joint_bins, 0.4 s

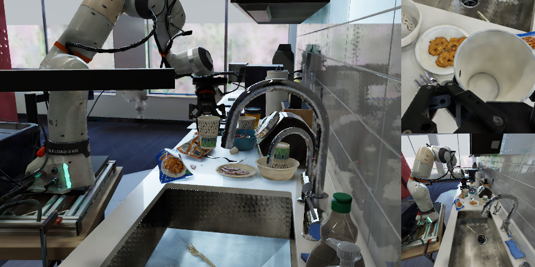R joints 33 33 18 -102 -39 94 -28, 429 295 315, 5 -71 -70, -100 -8 2, 80. Camera 370 -1110 629, 2 97 -23, 100 -2 0

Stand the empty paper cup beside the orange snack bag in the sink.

106 91 120 71 126 156 126 232
